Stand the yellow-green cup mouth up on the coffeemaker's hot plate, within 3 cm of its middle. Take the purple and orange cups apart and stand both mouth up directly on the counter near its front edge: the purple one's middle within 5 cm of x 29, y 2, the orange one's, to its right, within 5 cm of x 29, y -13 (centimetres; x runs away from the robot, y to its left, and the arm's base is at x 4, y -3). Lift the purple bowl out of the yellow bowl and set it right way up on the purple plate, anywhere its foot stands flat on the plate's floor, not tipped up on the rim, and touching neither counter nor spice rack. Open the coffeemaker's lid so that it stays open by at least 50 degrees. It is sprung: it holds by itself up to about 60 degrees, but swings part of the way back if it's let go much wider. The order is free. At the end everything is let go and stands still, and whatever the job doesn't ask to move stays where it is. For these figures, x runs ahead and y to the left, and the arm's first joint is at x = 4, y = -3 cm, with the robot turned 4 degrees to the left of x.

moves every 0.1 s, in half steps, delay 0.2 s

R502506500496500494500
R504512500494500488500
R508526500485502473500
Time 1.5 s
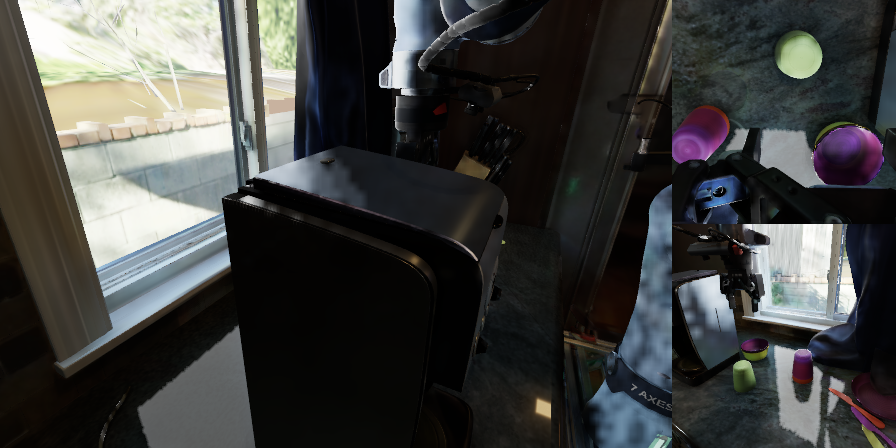C524 R531552384504600497453499412088e634468332

R508536500480502461500
R504540504476504453500
R498544508472504449500
R496550510472506447500
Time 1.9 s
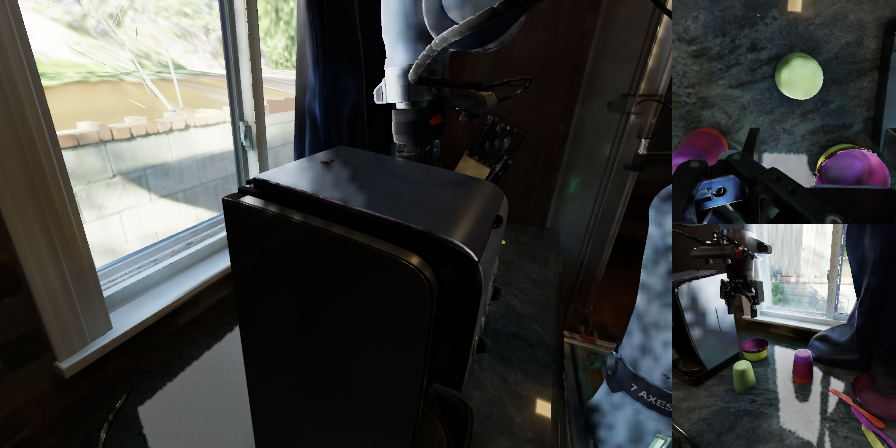C524 R535558382518598490453499412088e626466336

R496556508470506447500
R498564504470508447500
R498570500470508447500
R496572498470508447500
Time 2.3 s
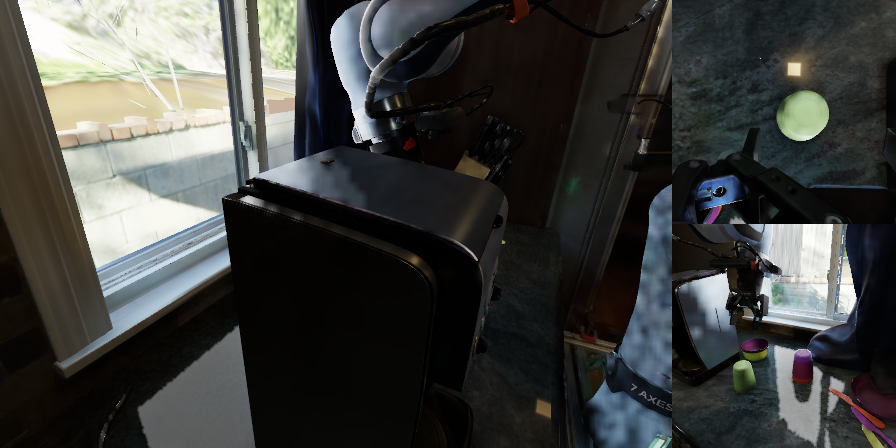C524 R537567382542588477452500412088e607465346

R494566498472508451500
R490548500478508461500
R490538502481508467500
R490526502483508473500
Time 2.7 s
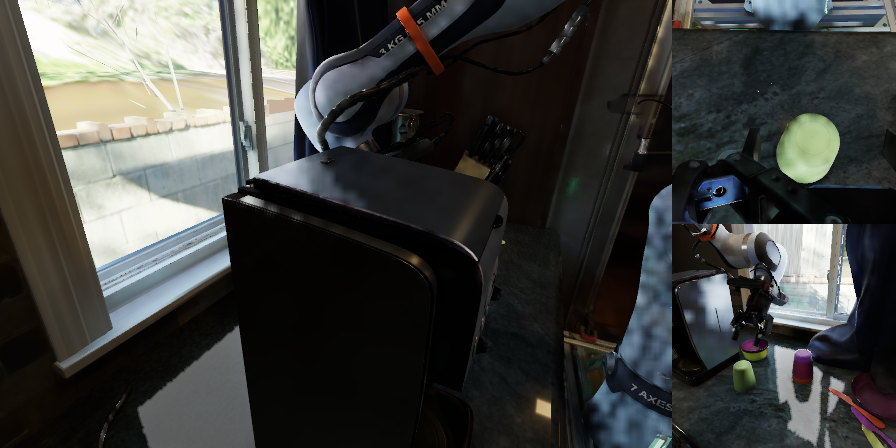C524 R539578381559573467451500413088e590468354

R492518500485508477500
R492514500487508479500
R492512502489508484500
R490506502492506488500
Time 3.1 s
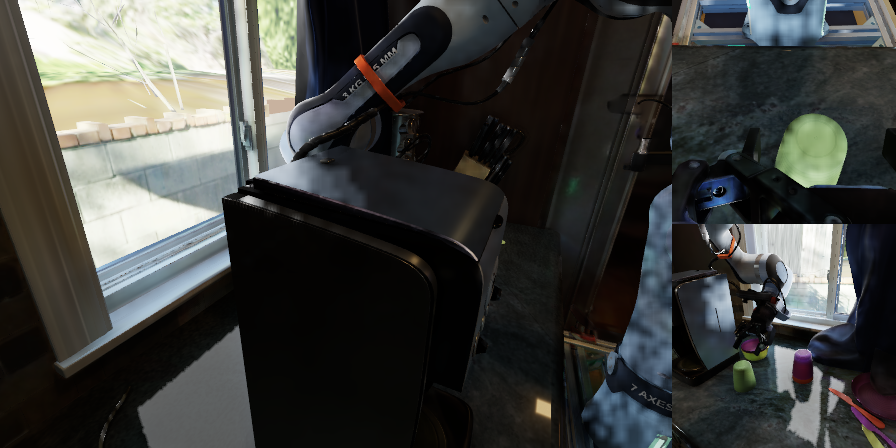C524 R539584380568562461450500413088e578473360

R490504502492506488500
R492502500492506488500
R492504500492506488500
R492506500492506488500
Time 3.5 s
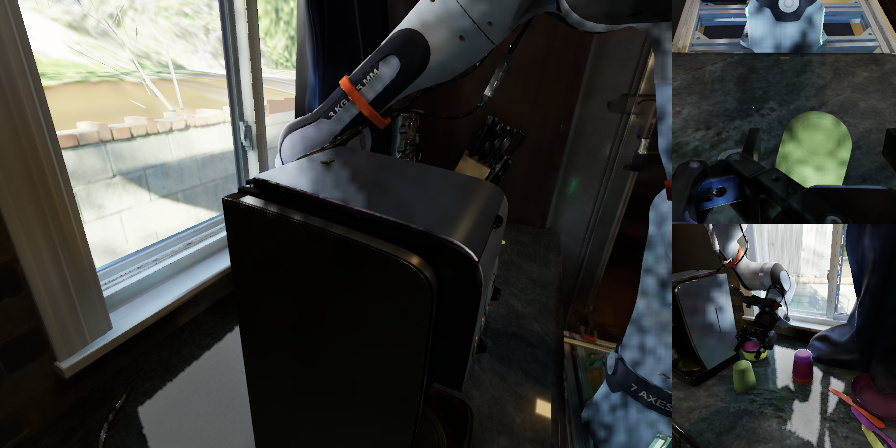C524 R540587380572555458449500414088e572477363

R490502502494506492500
R490496502496506494500
R490492504498506496500
R490488502498506498500
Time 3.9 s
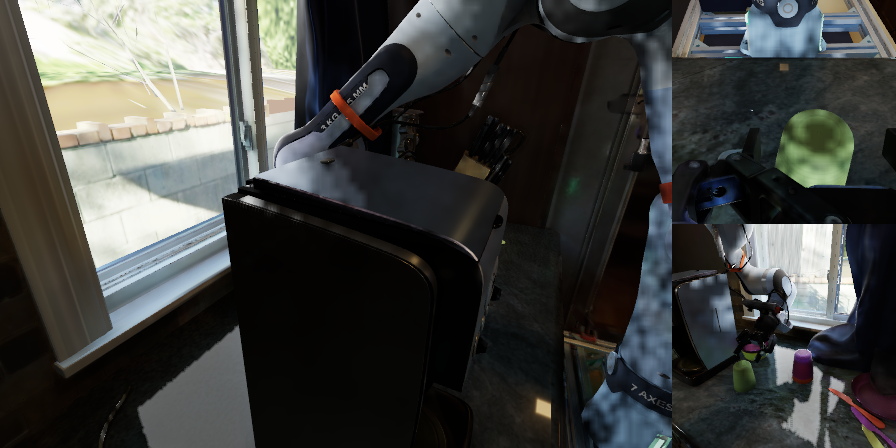C524 R540589379574551456449500414088e570479365

R492488502498506498500
R492488502498506498500
R494490502
R494496502
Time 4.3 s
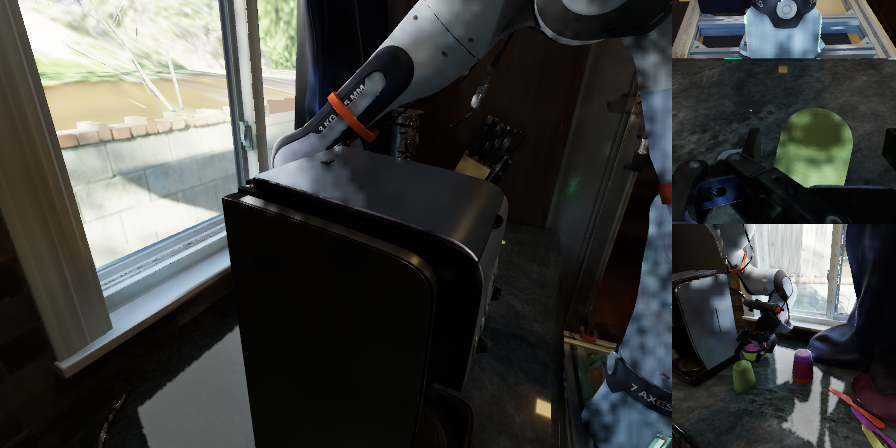C524 R539588379574551455448500414088e569480365

hold
hold
hold
hold
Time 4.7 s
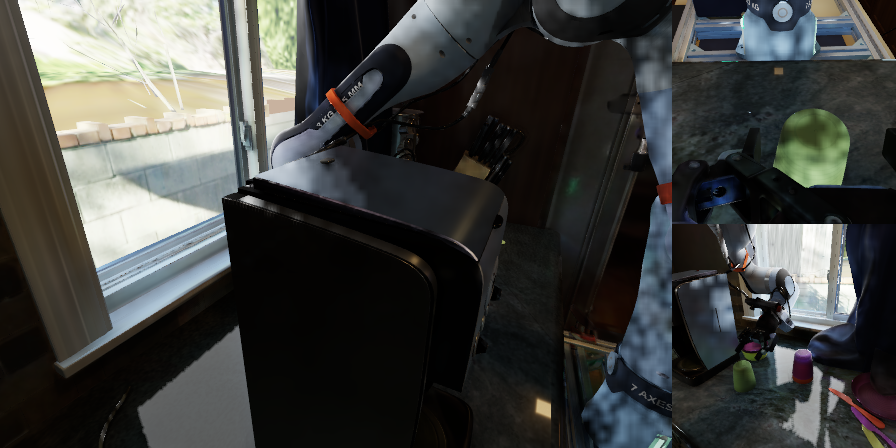C524 R539588380573550454447500415088e569480366

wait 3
R504504498
R506510496
R512526490
R519542487
R527558483
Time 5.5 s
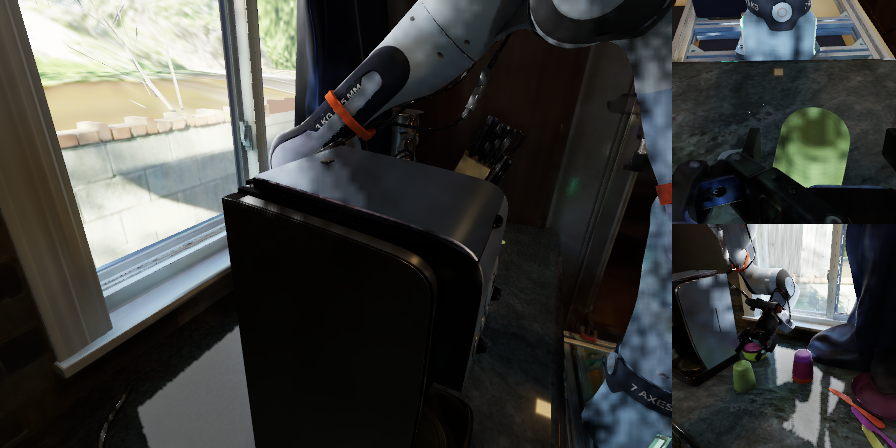C524 R539588380573550453447500415088e568481366

R529570481
R529566481
R525558481
R519542485
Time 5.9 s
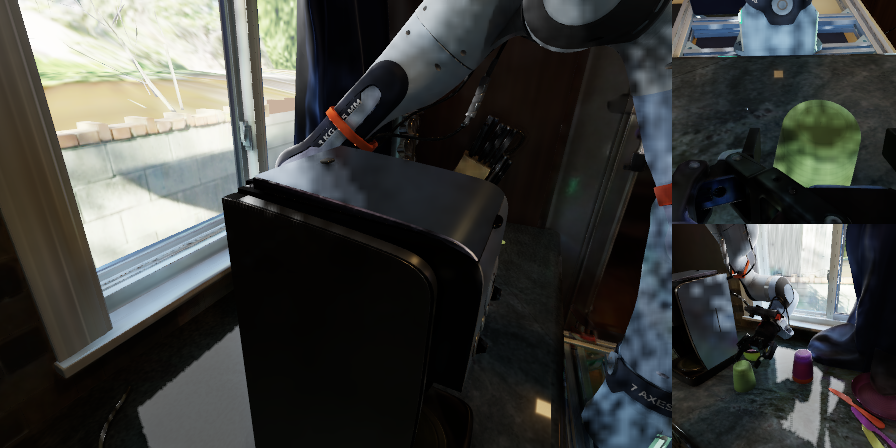C524 R541595378574549453446500416088e567482367

R514530489
R508520492504498504500
R506514494504498504500
R504512494504498504500
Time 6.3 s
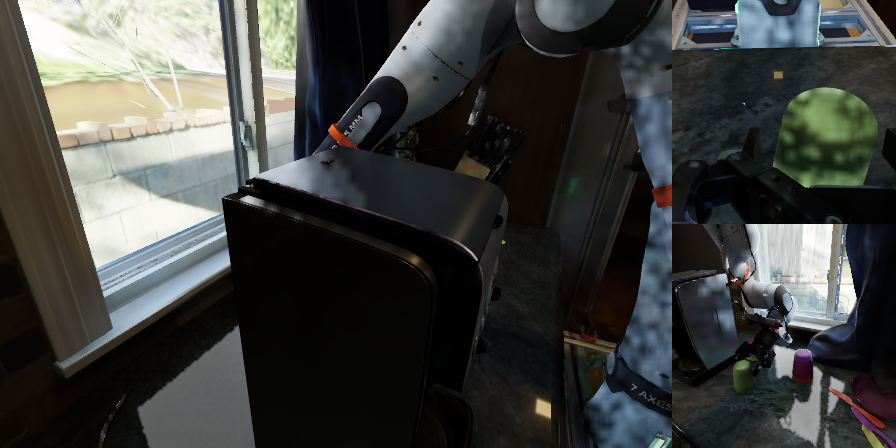C524 R544600377574548453446500416088e566483368

R504512494502498504500
R506512494502498504500
R506508494
R506504496502498504460
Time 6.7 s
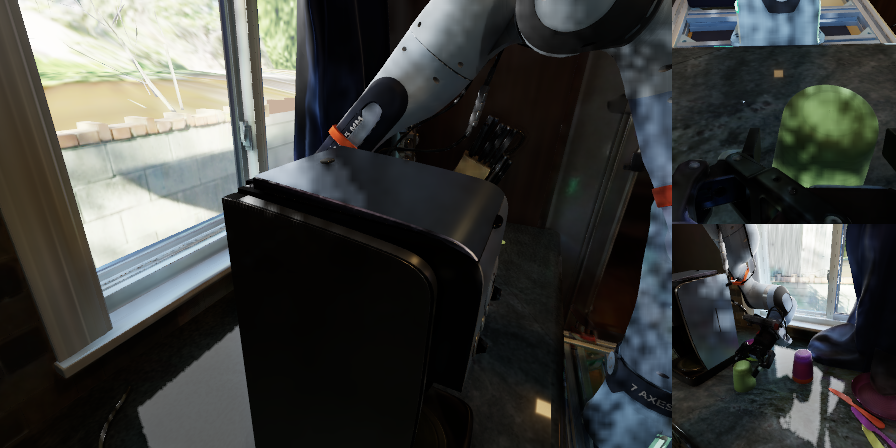C524 R544601377574549453446500416088e566483367

R504500498502498502460
R504496500502498502460
R502494500500498502460
R502486502502496504460
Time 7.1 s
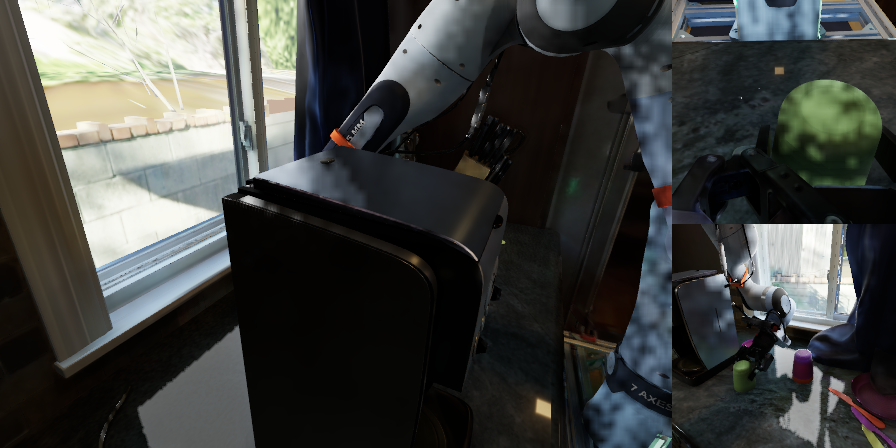C524 R544602376574550454447500415067e566482367

R502478504504494508460
R504468510509488516460
R507458518515482525490
R513462529519474535490
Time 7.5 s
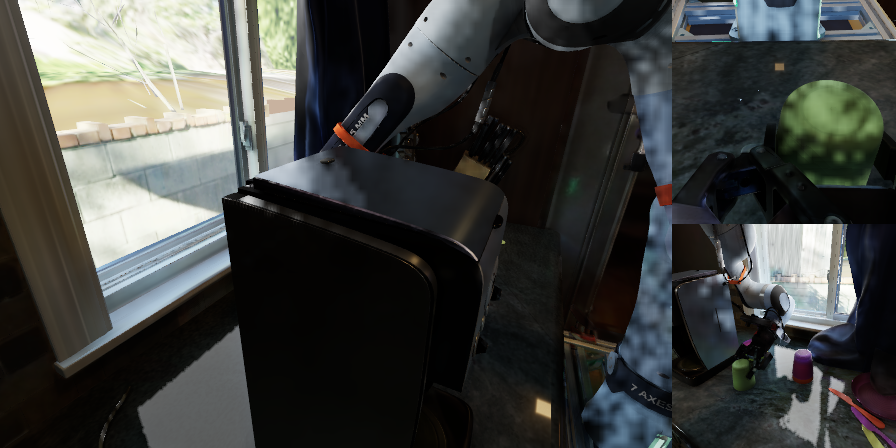C524 R544600376572553456448500415067e570480365

R519470537518470541490
R524482545518468543490
R528490549516468545490
R528498551514466545490
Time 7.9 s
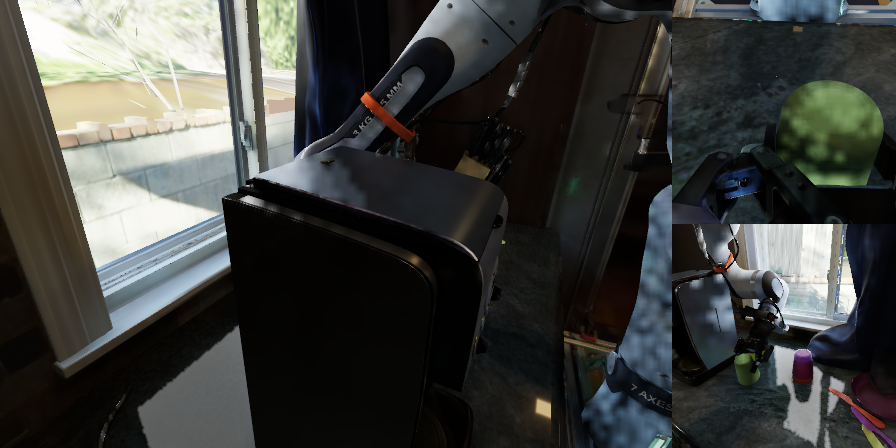C524 R544596381565570470458501409067e581472359

R530500553514466547490
R530500555512468547490
R530498555510468546490
R530496557508468548490
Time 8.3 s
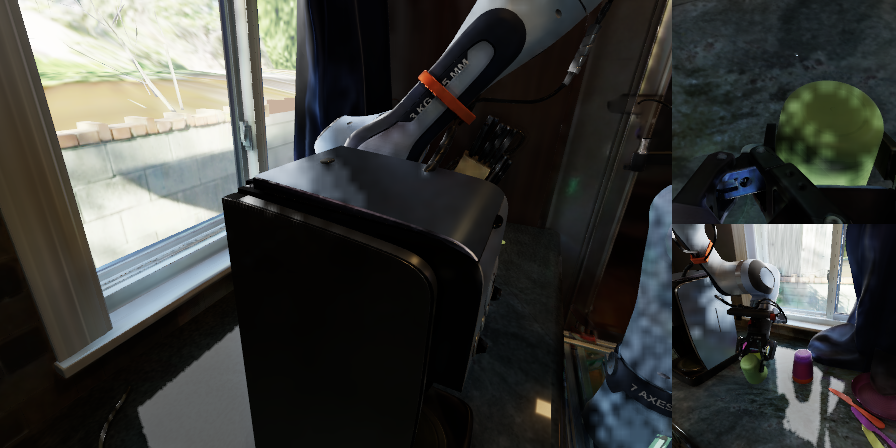C524 R545597388550585487472501404067e596466352

R530496557506466548490
R528496555504466548490
R528496555504466548490
R524498549502466548490
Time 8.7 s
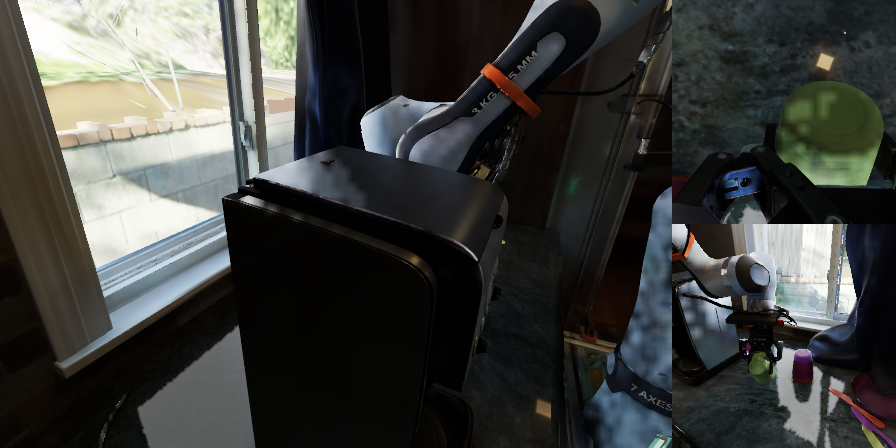C524 R548597396529596496487500401067e611464346

R522500543502466548490
R519502529500466548490
R513504517498466548490
R510504506494468550490
